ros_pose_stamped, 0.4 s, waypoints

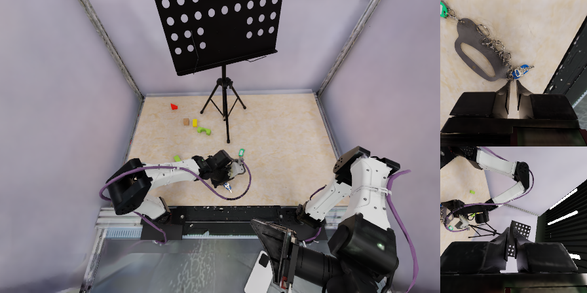R -75 -47 411, 32 93 -20, -18 26 95, 9. L 154 40 33, 9 -44 -89, -96 -27 4, 12. Camera -111 19 860, 48 3 -87, 0 -100 -4
right_pose: {position: {x: -0.0749, y: -0.0466, z: 0.4108}, orientation: {x: 0.030, y: 0.774, z: 0.606, w: 0.183}}
right_gripper: {position: 0.0093}
left_pose: {position: {x: 0.1541, y: 0.0400, z: 0.0331}, orientation: {x: 0.778, y: -0.585, z: 0.171, w: 0.154}}
left_gripper: {position: 0.0120}

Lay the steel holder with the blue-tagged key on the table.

right_gripper: {position: 0.0089}
left_pose: {position: {x: 0.1614, y: 0.0326, z: 0.0427}, orientation: {x: 0.771, y: -0.585, z: 0.197, w: 0.156}}
left_gripper: {position: 0.0110}
